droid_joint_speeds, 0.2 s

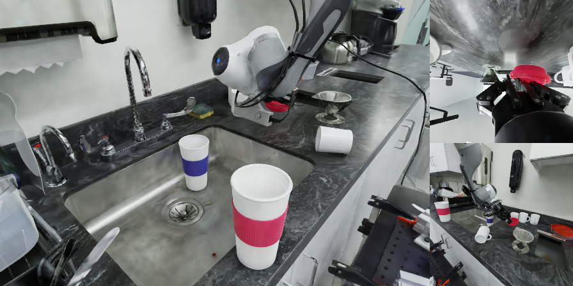R joints -17 27 15 -116 -70 107 139, 534 -231 76, -14 -84 -53, 99 -15 -2, 16. Camera 133 572 410, 59 -65 -49, -75 -66 -2

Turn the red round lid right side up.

[-0.04, 0.00, 0.05, -0.02, -0.03, 0.00, -2.00, 0.99]
